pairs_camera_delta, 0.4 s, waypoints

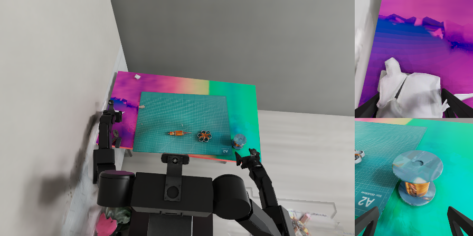R 382 197 1263, -24 -58 78, 97 -19 15, 84. L -400 -27 1411, 1 -24 97, 100 5 0, 65. Camera 1228, 2 -51 -86

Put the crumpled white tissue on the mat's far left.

R: position x=+1 y=-2 z=+0 rotation rx=+0.2 ry=+0.1 rz=+0.1 grip=+1 | L: position x=+3 y=-3 z=+1 rotation rx=+0.1 ry=+0.2 rz=-0.1 grip=-14
